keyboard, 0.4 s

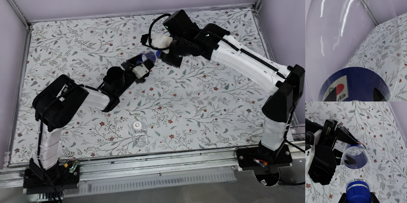R 28 720 520, -45 80 40, 28 -29 91, 29. L -35 824 571, 62 3 79, 61 61 -50, 50. Camera 949, -1 91 42, 100 1 0

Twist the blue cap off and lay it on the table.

R> d2 r3 s1 i12 q21 l10 x11 L> a1 w1 x8
